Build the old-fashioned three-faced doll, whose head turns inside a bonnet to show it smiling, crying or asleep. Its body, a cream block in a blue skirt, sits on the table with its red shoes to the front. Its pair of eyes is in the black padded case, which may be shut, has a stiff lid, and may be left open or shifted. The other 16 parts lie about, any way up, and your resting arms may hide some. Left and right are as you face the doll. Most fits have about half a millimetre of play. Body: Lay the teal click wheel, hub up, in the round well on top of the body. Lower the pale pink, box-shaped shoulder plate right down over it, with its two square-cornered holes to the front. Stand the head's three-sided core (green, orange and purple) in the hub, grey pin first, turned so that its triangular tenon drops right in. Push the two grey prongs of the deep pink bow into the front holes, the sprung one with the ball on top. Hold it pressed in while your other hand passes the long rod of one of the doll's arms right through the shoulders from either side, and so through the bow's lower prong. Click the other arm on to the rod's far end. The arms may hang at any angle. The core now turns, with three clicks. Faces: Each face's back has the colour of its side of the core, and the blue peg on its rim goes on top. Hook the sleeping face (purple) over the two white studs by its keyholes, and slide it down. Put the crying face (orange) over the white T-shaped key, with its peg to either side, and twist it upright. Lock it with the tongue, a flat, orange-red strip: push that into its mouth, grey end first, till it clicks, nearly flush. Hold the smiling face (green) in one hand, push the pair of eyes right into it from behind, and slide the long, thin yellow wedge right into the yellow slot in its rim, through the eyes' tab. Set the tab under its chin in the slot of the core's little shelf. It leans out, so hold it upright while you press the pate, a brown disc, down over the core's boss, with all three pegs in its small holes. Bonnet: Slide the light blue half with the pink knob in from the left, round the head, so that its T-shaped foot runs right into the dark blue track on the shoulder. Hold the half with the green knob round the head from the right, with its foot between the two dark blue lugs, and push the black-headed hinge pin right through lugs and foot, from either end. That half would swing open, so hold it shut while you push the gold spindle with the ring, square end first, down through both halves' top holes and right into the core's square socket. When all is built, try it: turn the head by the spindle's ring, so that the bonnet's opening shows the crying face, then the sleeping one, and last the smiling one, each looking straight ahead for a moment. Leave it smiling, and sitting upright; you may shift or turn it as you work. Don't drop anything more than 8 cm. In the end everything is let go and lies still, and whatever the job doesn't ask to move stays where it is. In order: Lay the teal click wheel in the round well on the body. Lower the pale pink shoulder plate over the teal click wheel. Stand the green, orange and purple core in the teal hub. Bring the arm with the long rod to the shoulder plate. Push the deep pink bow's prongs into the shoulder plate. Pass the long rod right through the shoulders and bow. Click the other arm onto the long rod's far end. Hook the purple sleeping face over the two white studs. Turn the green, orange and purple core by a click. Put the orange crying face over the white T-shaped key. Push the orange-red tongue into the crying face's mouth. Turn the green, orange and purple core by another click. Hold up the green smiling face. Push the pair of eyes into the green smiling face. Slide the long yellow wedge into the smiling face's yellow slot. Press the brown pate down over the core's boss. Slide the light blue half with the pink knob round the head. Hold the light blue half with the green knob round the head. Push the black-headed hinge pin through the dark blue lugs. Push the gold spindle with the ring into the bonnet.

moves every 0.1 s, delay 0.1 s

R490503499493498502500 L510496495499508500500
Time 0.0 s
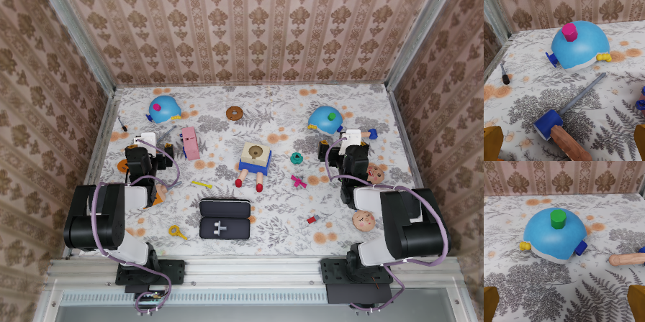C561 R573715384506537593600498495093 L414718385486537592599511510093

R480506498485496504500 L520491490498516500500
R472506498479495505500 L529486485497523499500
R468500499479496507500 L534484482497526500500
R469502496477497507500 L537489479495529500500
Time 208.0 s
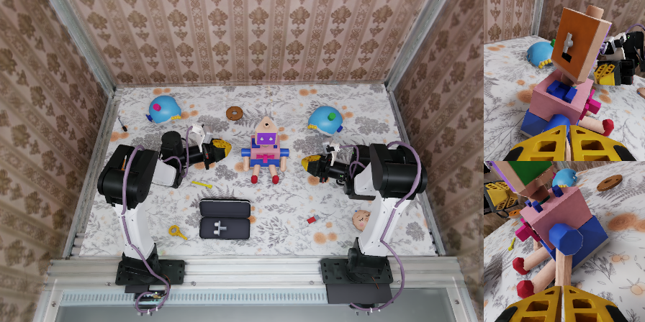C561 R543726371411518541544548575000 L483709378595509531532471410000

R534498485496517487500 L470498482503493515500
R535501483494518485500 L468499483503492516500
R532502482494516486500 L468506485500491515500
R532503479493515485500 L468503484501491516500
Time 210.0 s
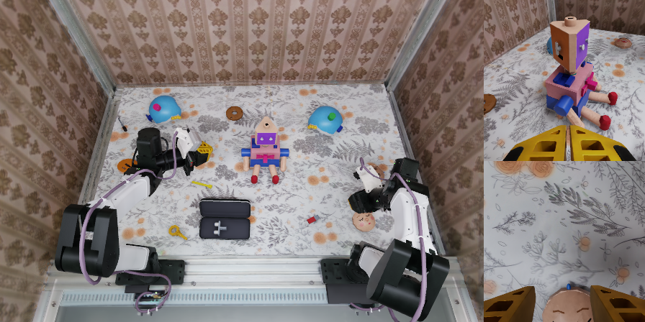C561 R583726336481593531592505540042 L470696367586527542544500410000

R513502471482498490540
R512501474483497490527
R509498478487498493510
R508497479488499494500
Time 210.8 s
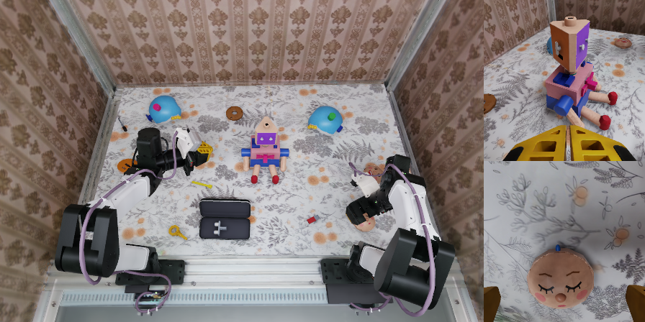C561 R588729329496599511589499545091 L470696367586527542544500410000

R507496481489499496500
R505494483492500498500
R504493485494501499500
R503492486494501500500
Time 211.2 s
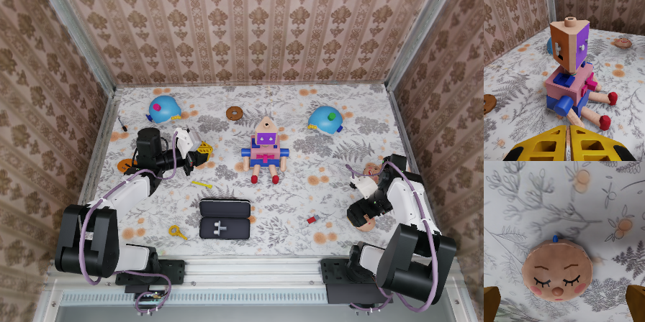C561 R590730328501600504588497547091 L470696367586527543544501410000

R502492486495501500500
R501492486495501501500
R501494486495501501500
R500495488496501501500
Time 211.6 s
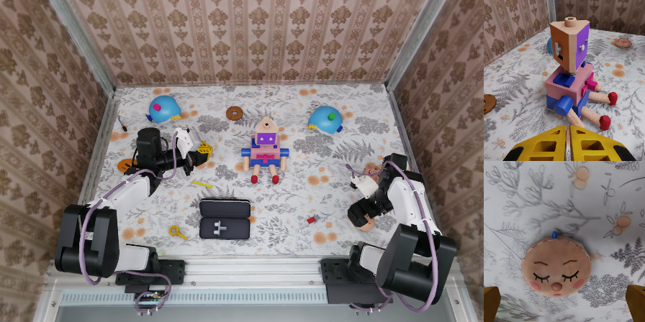C561 R590729327502600503588497548091 L470696367586527543544501410000

R500497490497502501500
R499498494
R500498497
hold
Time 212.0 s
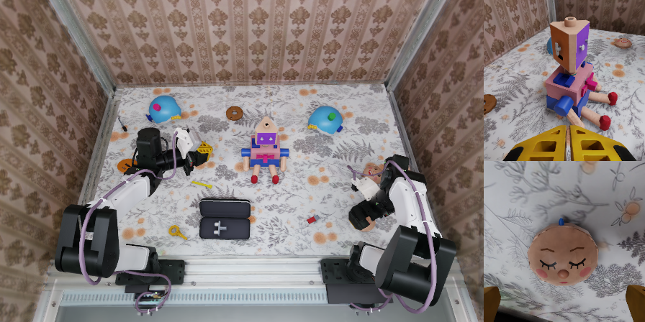C561 R590729324501600499588500547091 L470696367586527543544501410000

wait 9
R500504502
R501507502
R501510502501499499500
R501514502
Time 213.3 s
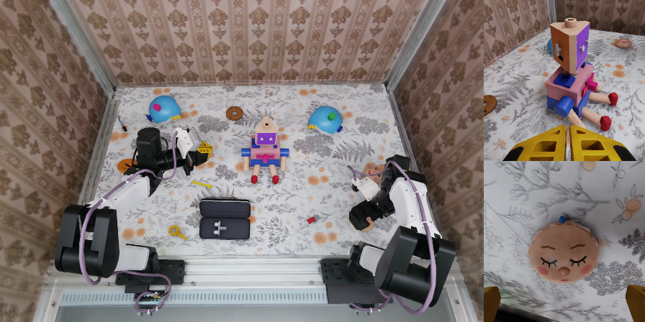C561 R590728324501600499588500547091 L470696367586527543544501410000

R501517500
R500519498
R500519498
R500520499
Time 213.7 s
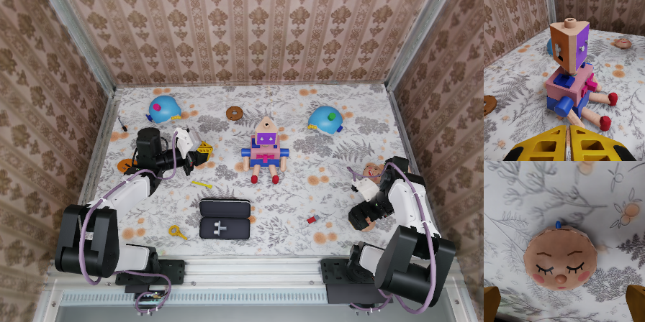C561 R590731325501600501588498547091 L471696367587527543544501410000

R500520498498498501500
R500521498498498501500
R500520498
R500521498
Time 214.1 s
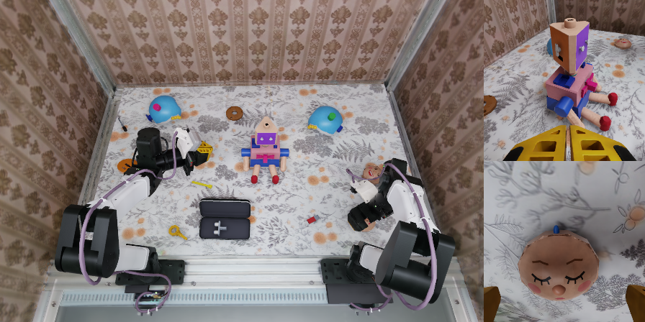C561 R591734325501600501588498547091 L471696367587527543544501410000

R500517498
R500517497
R499517497
R498517496
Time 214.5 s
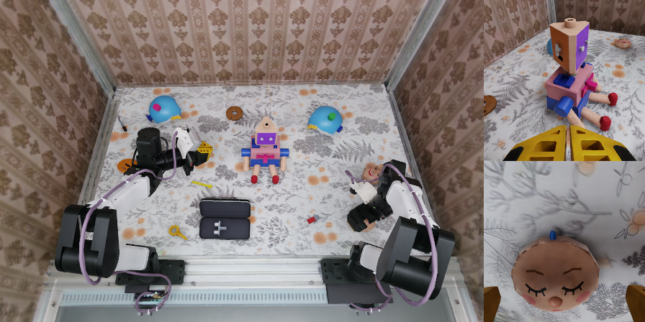C561 R591736325502600502588498547091 L471696367587527543544501410000

R498518496497498501500
R498518496
R498517496
R498514495
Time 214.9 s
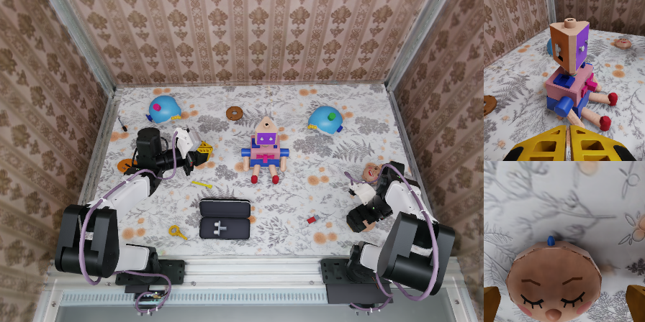C561 R591738325501600501588498548091 L471696367587527543544501410000

R498511496
R498511495
R497511494
R497511494
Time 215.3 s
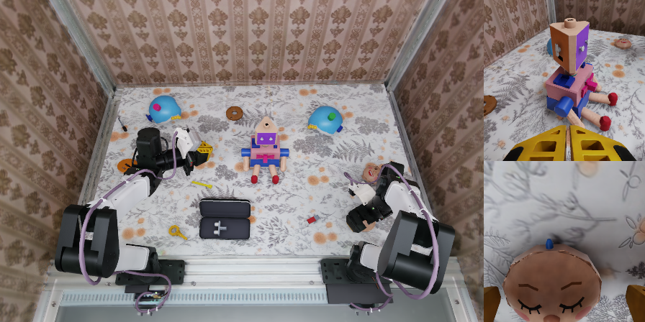C561 R591739325502600501588498548091 L471696367587527543544501410000

R498509495
R499504498
hold
hold
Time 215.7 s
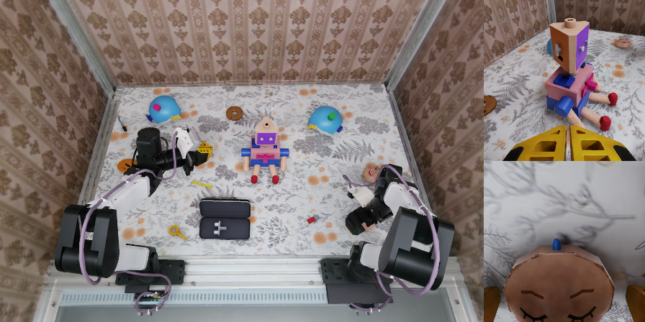C561 R591741324501600499587500549091 L471696367587527543544501410000

hold
R500501500500500500460
R499501500500500500460
R500501500500500499460
R500501500500501499460
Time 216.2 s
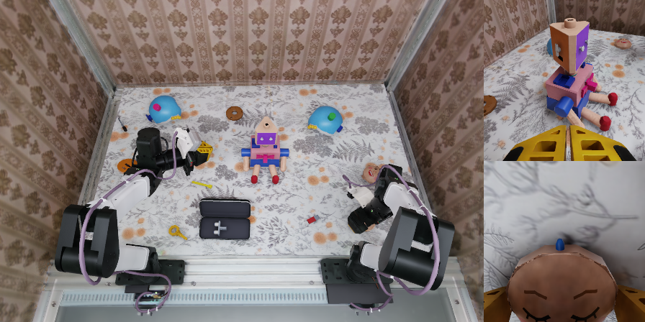C561 R590741324500600499587500549070 L471696367587527543544501410000

R501501499500501500460
R501501499500501500460
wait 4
R499485499
R499469499
R491459506505498494490
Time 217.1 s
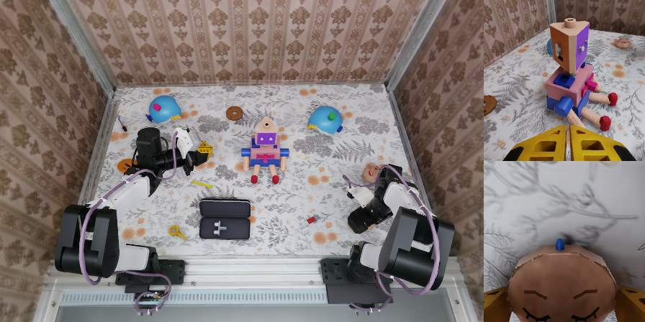C561 R590741324500600499587500549070 L471696367587527543544501410000

R482453512509497490490
R471461515512497487490
R468469514514500486490
R470474515517504486490
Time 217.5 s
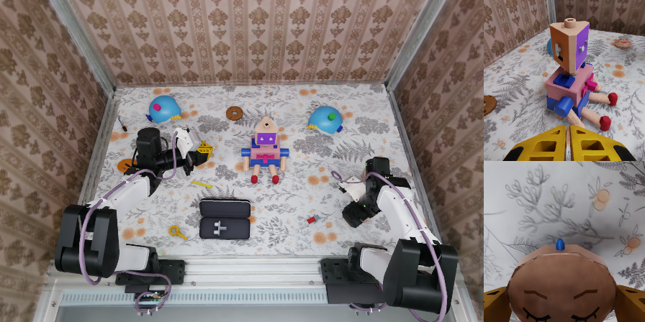C561 R583731329509599511581486557070 L471696367587527543544501410000

R473474518521506486490
R475475521524508488490
R476475524527509490490
R475474528530509493490
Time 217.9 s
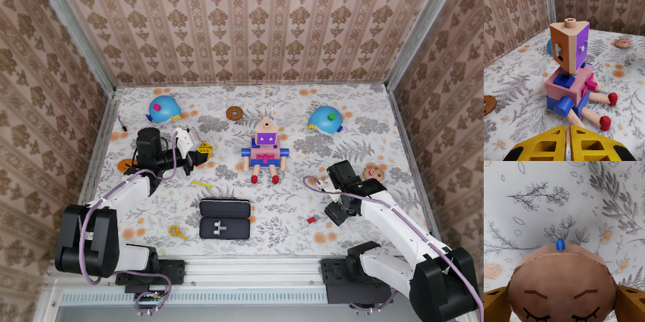C561 R571727332521594527574467558070 L471696367587527543544501410000

R474473531532509495490
R473473532533509498490
R471473533534509500490
R470471534535508503490
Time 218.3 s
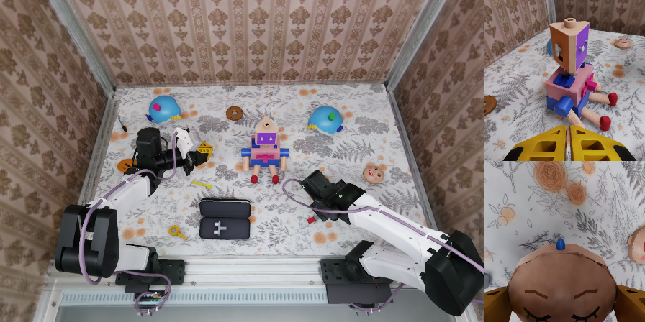C561 R561723338526583549571449548070 L471696367587527543544501410000

R469470533535507505490
R468469533535507508490
R467469532535506510490
R467470531534505513490
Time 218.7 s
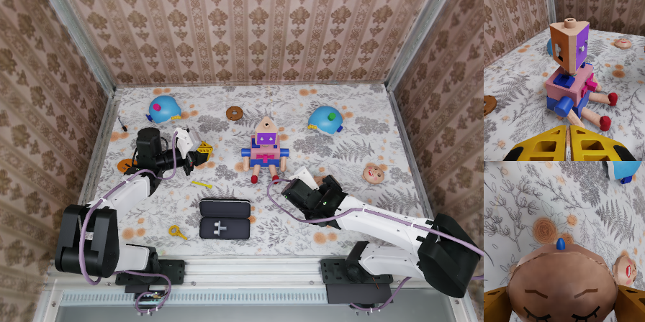C561 R551719345525567570572439533069 L471696367587527543544501410000

R466469530534504515490
R465467529533504517490
R463465529532503519490
R462464529531503521490
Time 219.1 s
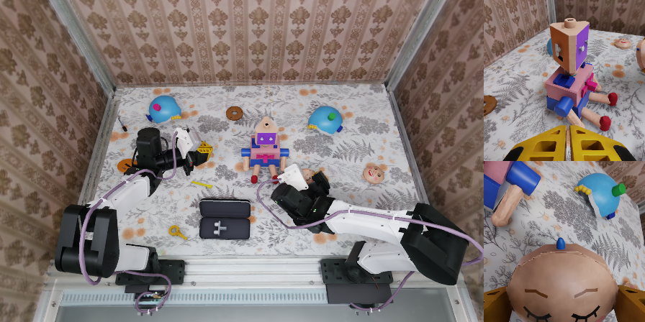C561 R542717352519550585578440517069 L471696367587527543544501410000

R462464527530502522490
R462463526528502524490
R462462525527501526490
R463460524526500528490
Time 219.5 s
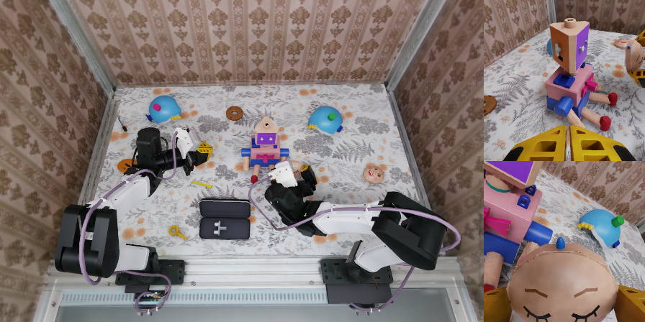C561 R531714359512533594587451506069 L471696367587527543544501410000

R463461522525500529490
R464461521523499531490
R465460520522499531490
R471459517518499527490
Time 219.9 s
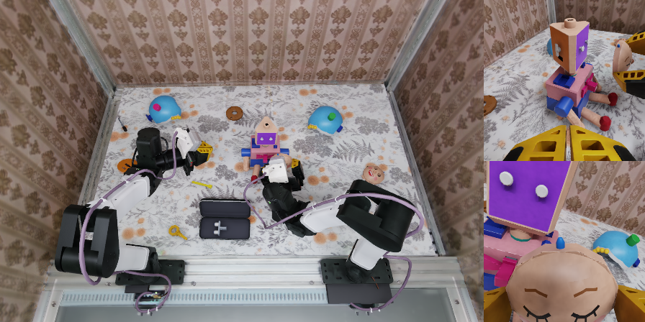C561 R523712364507520598594465501069 L471696367587527543544501410000

R473459517516499526490
R477464516514498523490
R478470517512498521490
R480475515510497518490
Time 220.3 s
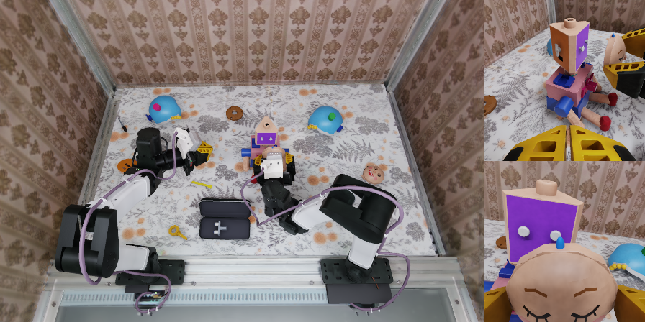C561 R516706368504508600599485498069 L471696367587527543544501410000

R484476514508497515490
R488477515507498513490
R490480516506498511490
R490482517505498510490
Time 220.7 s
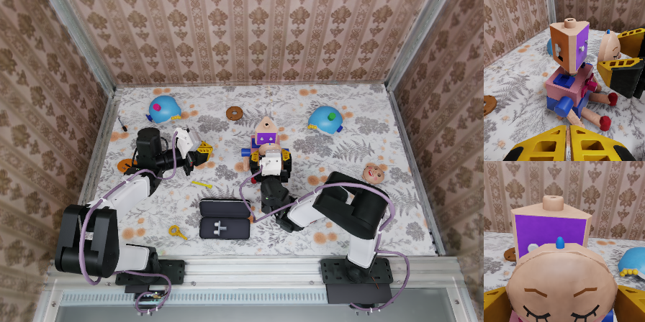C561 R514704371503505600600492498069 L471696367587527543544501410000

R489483516505498510490
R489483514505498509490
R490485510505498508490
R491485508504497508490
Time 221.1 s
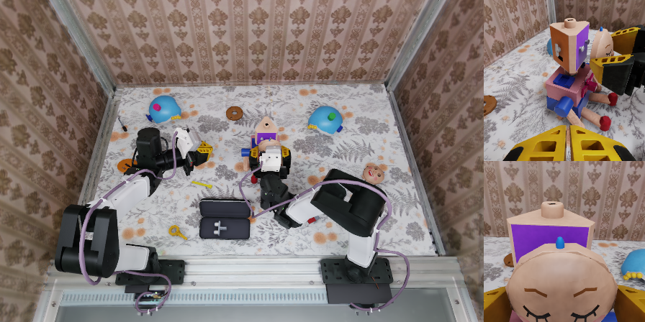C561 R514704373503504600600494497069 L471696367587526543544501410000

R491484508504498508490
R492484507504498508490
R492484507504498507490
R493486506504498506490
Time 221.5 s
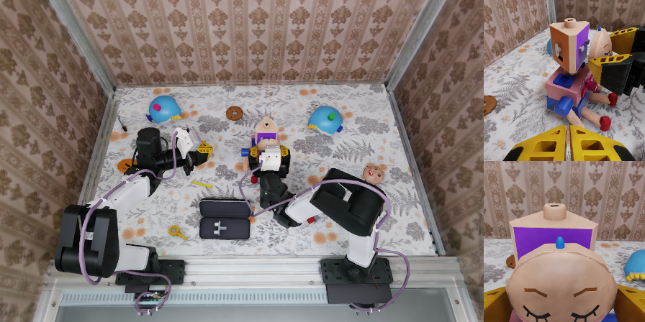C561 R513703374502503600600496498069 L471696367587526543544501410000

R495490504503499504490
R497494502502499503490
R499498500
hold
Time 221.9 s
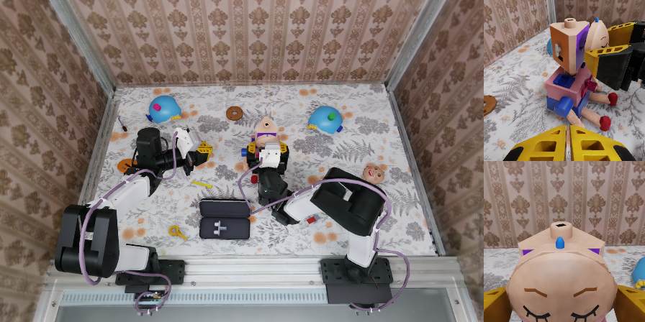C561 R511700375501500600600501499069 L471696367587526543544501410000

hold
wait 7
R501502503
R501503505498500499490
R500502505
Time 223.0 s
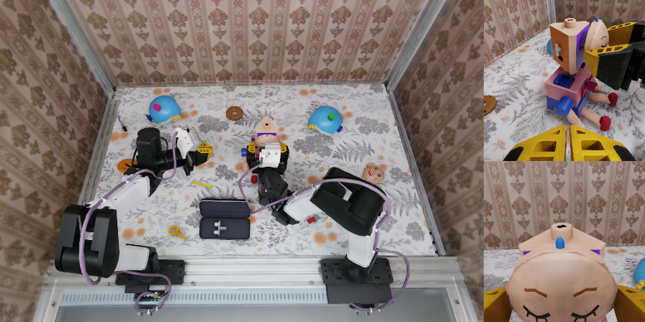C561 R511700375501500600600501499069 L471696367587526543544501410000

R499501503
R497501502
R497501501
R497501501
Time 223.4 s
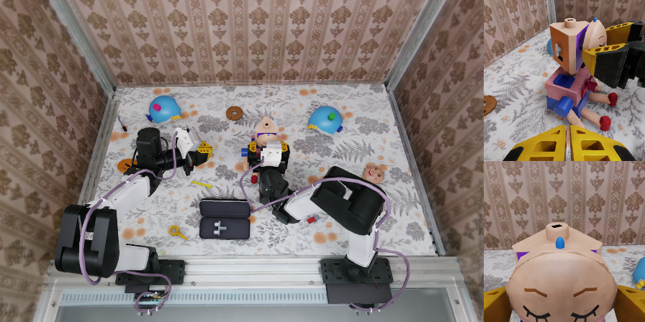C561 R512700376501500600600502499069 L471696367587526543544501410000

R497501501
R498500501
R498499501
hold
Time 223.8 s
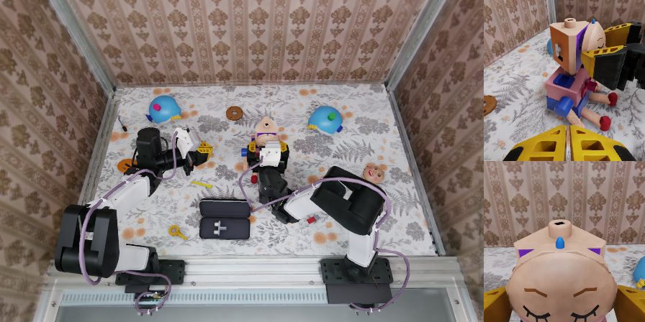C561 R511701376500502600600501500069 L471696367587526543544501410000

R500498500
R500497500
R500497500
R501497500
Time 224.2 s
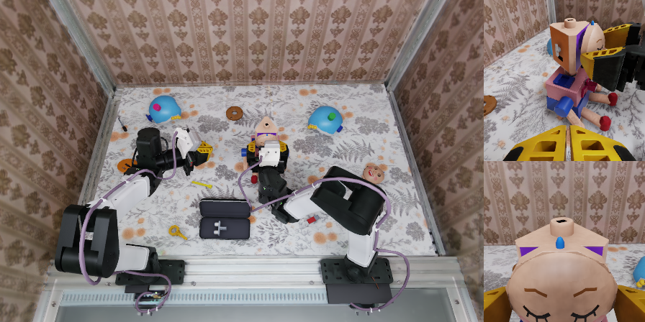C561 R511701377500502600600500500069 L471696367587526543544501410000

R500497500
R500497500
R500496500
R500497500
R501497500
R501497500
R501497500
R500497500
R500497500
R500497500
R500497500
R500498500
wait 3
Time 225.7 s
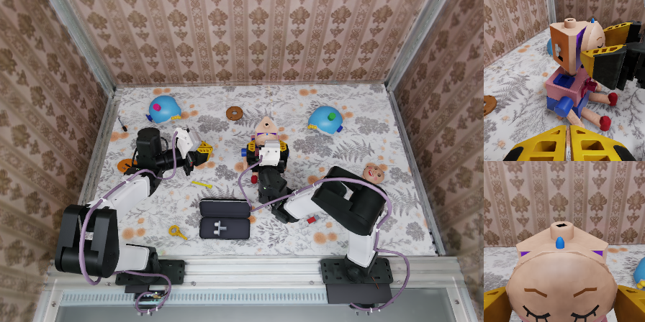C561 R511700377500502600600501500069 L471696367587526543544501410000

R501500501
R501500502
R501500504
R500500505
R499501505
R499502504
R499503505
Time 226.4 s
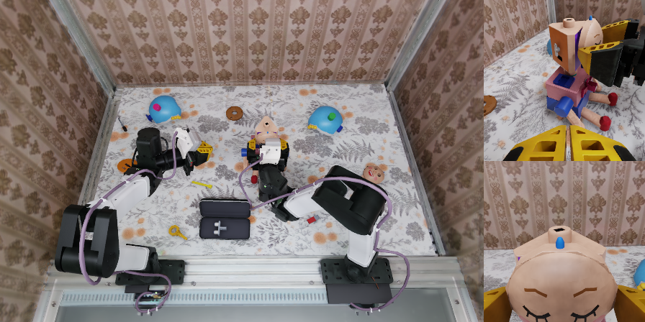C561 R512699378501501600600501499069 L471696367587526543544501410000

R499503506
R499503506
R499503505
R499503505
R499503505
R499503505
R499503503
R499504501
R499504500
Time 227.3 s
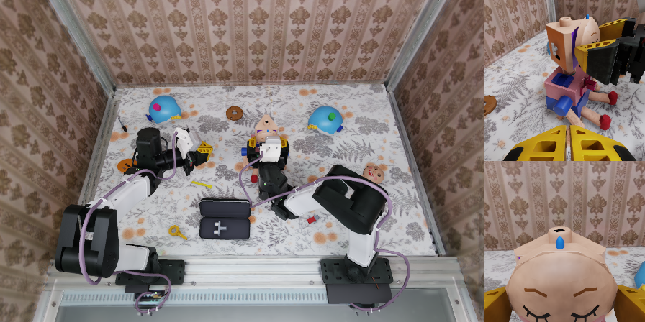C561 R512699379501501600600501499070 L471696367587526543544501410000

R499504500
R499504500
R499504500
R499504500
R499504500
R499504500
R499504500
hold
R501497499
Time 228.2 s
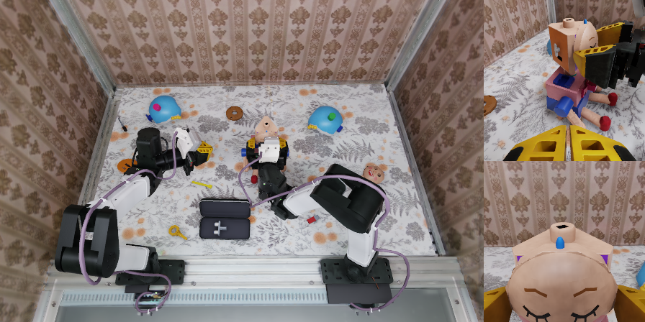C561 R511701379500502600600500500070 L471696367587526543544501410000

R501497499
R501497499
R501497499
R501497499
R501498499
R501498499
R501498499501501501509
R501498499
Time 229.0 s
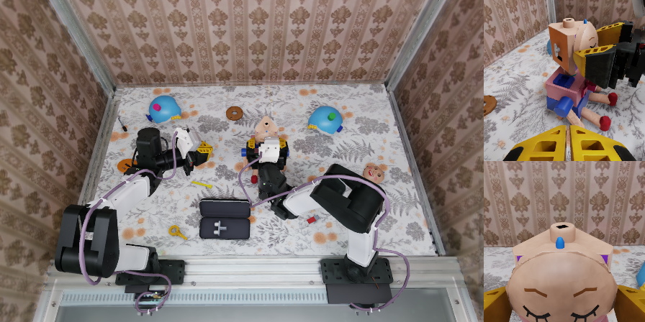C561 R511701379500502600600500500070 L471696367587526543544501410000

R501498499
R501498499
R501498499
R501498499
R500498499
R500498499
R500498499
R501498499
hold
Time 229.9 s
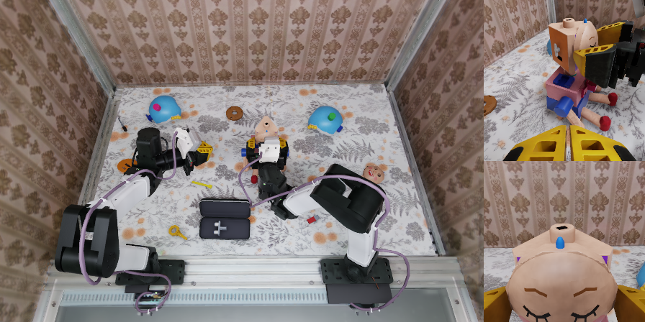C561 R511700379500502600600501500070 L471696367587526543544501410000

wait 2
R501501502
R501501504499499499500
R501502504
R500503503
R500504503
R500505503
R500507502
R500508501
R499509500
R499511499
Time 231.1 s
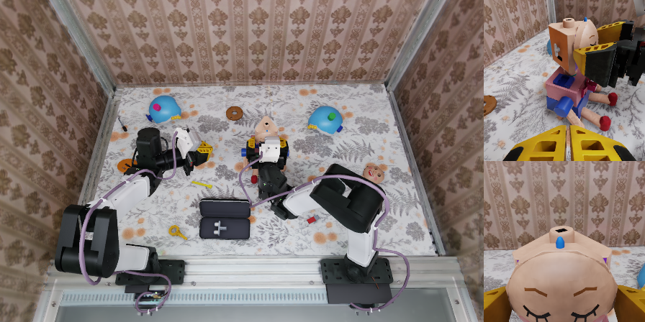C561 R511700380500501600600502500070 L471696367587526543544501410000

R499512498
R498513498498499498500
R498513498498499497500
R499513498498499497500
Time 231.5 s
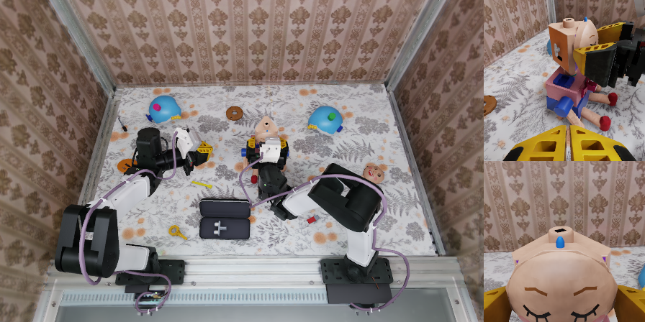C561 R511700380500500600600503500070 L471696367587526543544501410000

R500513499497499497500
R500513499497499496500
R500513499497499496500
R500513499497499496500
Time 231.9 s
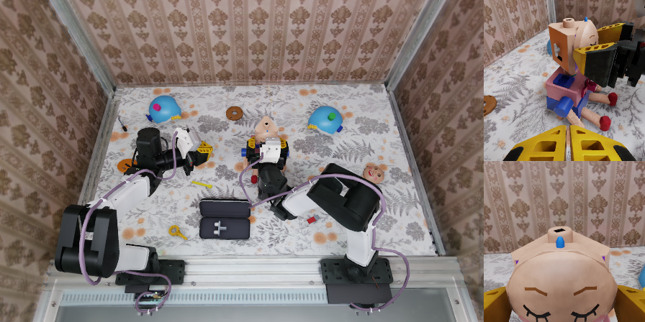C561 R511700379501499600600504499070 L471696367587526543544501410000

R500513499497499496500
R500513499497499496500
R499510499497499496500
R499505499498499497500
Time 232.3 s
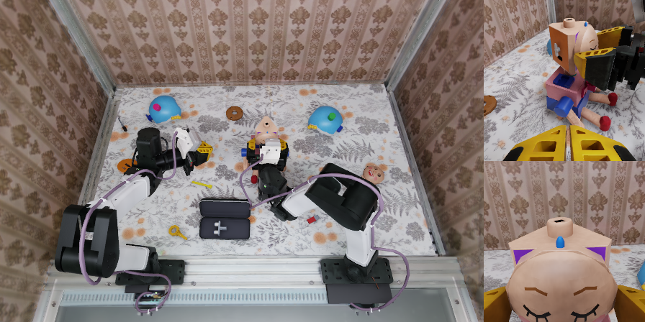C561 R511702379501500600600503499070 L471696367587526543544501410000

R499503500
R500503500
R500503500
R499503500
R499502500
R500502500
R500502500
R499502500
R499502499
hold
R500500500500499499490
R501500501502498499490
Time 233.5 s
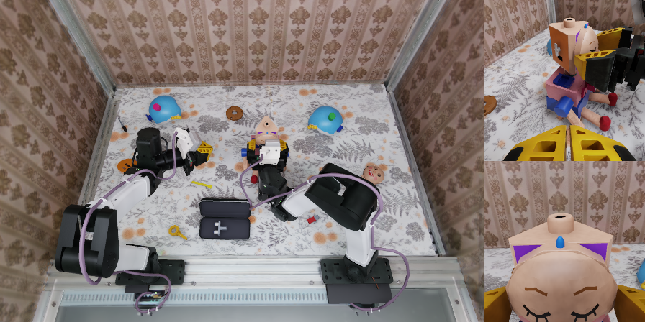C561 R511703379500501600600502500070 L471696367587526543544501410000

R501500501502498499514
R500501500502498499512
R500499500502499501508
R501494502503501503500
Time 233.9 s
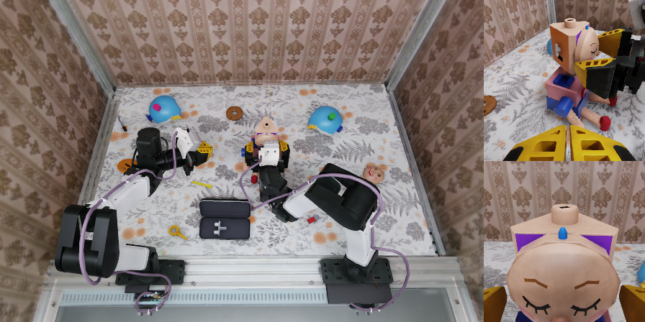C561 R511704379498503600600497502081 L471696367587526543544501410000

R502493502504501504500
R501493502504501504500
R501493502504501504500
R501492501503501505500
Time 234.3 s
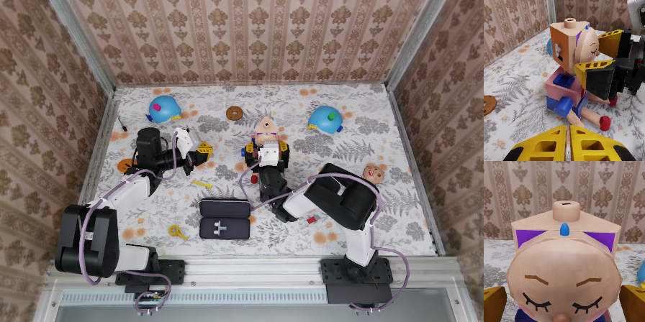C561 R511705379498503600600496503081 L471696367587526543544501410000

R501491494503501505500
R500493487502501504500
R500495476502501503500
R501496467
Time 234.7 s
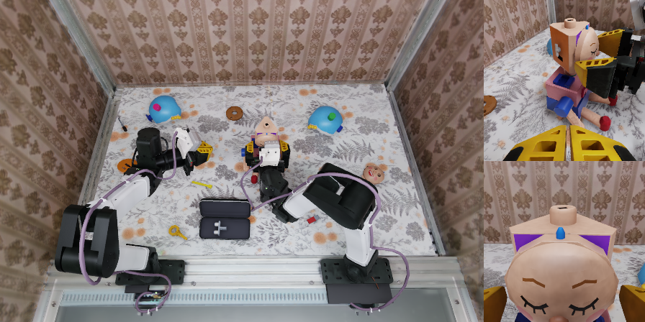C561 R511705378498501600600498502081 L471696367587526543544501410000

R501493460501501503500
R503489460501503504500
R505478477495506506500
R505470494489509509500
